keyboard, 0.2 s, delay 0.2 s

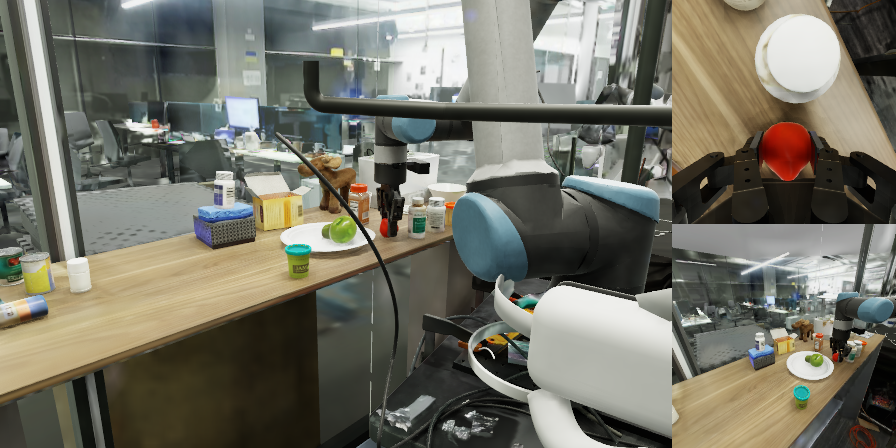R 126 314 1092, 0 100 -1, 23 -1 -97, 38. Camera 343, 0 27 96, 100 0 0

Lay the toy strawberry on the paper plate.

> a28 r40 s8 q1 x38
